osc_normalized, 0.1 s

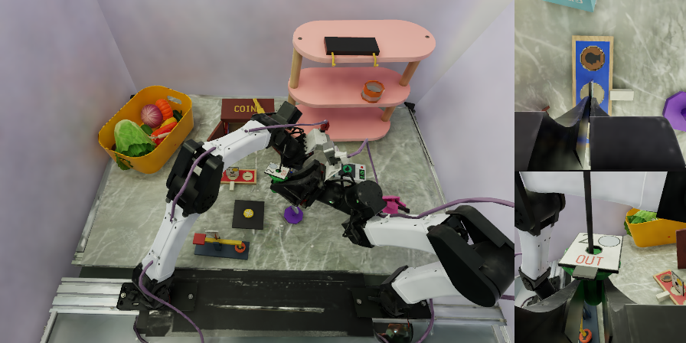R 221 1 246, 27 92 28, 93 -17 -32, 18. L 389 -87 74, 3 -68 -74, -100 -5 0, 2. Camera -144 44 846, 55 1 -83, 2 -100 1

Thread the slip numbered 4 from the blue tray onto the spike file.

[0.000, 0.000, 0.000, 0.000, 0.000, 0.000, 1.00, -0.001, -0.001, 0.048, 0.000, 0.000, 0.000, 1.00]
